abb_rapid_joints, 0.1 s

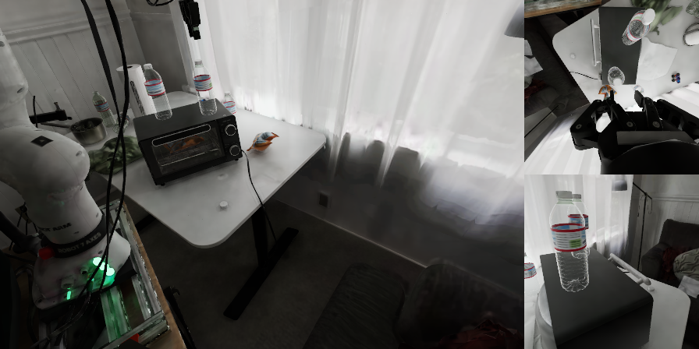R joints 33 6 0 -89 -2 95 43, 503 321 476, 0 0 -100, 14 99 0, 50. Camera 145 -581 632, 42 66 -63, 81 -58 -6
MoveAbsJ [33.2,6.0,0.1,-88.7,-1.6,95.5,42.6], vmax, fine, tool0;
g_MoveTo 50.2;

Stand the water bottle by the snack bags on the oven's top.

Stop;
